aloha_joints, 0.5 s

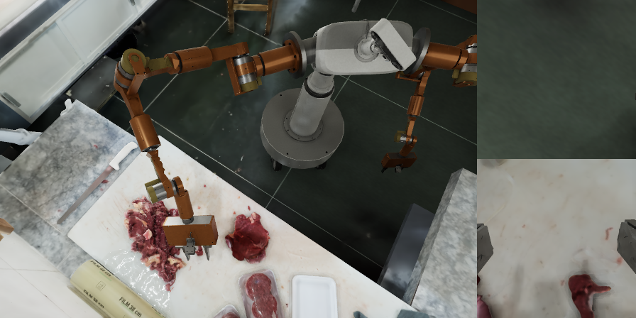R joints 97 27 -72 -85 103 33 36, 863 -591 104, 65 11 -76, -4 -98 -18, 59. L joints 73 98 -94 -82 9 44 -16, 378 462 -520, 24 -1 -97, 0 -100 1, 84. Base. Head -47 40. Camera 947 -461 1141, -38 2 -93, 4 100 0
[1.269, 1.708, -1.644, -1.437, 0.152, 0.771, -0.272, 1.00, 1.694, 0.476, -1.264, -1.492, 1.790, 0.583, 0.630, 0.70, 0.000, 0.000, 0.000, -0.825, 0.700]

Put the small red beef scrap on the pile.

[1.269, 1.708, -1.643, -1.438, 0.152, 0.771, -0.272, 1.00, 1.566, 0.473, -1.074, -1.420, 1.763, 0.762, 0.521, 0.69, 0.000, 0.000, 0.000, -0.824, 0.699]
